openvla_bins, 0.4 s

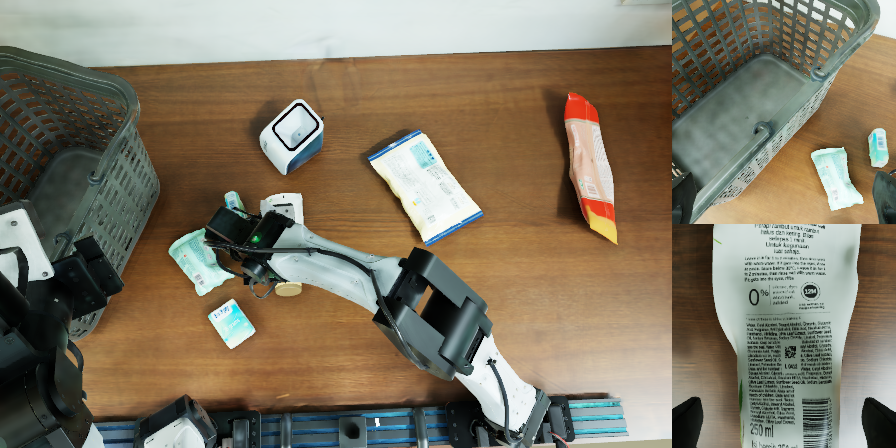R -94 73 911, 0 14 99, 100 -8 1, 79. L -318 38 568, -32 -44 84, 91 -38 15, 89. Camera 919, 0 -36 -93

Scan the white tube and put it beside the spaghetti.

128 129 138 128 128 128 206 128 128 128 128 128 128 237
